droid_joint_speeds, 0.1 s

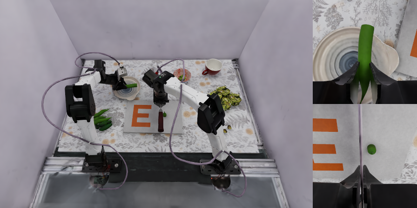R joints 46 120 111 -68 13 45, 307 1 117, 31 -1 -95, 0 -100 2, 2. L joints 3 118 89 -38 53 67, 460 217 89, 28 -79 -55, -95 -29 -7, 16. Camera -198 2 934, 53 2 -85, 2 -100 -2

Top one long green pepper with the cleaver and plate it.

[0.00, 0.00, -0.02, 0.01, 0.00, 0.00, 1.00, 0.06, 0.36, 0.54, -0.15, -0.02, -0.02, 1.00]
